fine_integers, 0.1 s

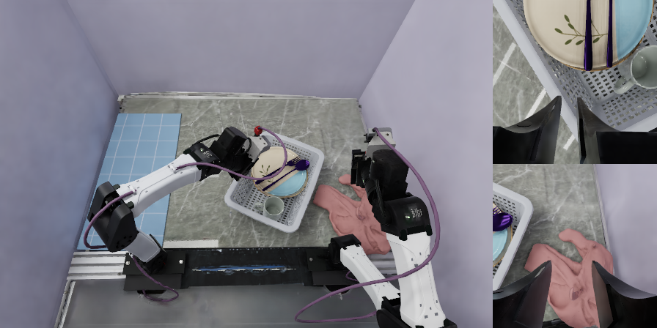R 194 -336 317, 85 -23 -47, -13 -96 25, 46. L 264 2 185, 38 -56 -74, -85 -53 -4, 18. Camera -175 24 970, 50 -3 -86, -2 -100 2
19445,-33640,31718,24723,251,14353,4551,26401,181,18482,23182,-13101,9301,1761

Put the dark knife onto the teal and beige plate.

19465,-33624,31730,24730,245,14328,4578,25993,3396,17543,22978,-13681,8733,1850
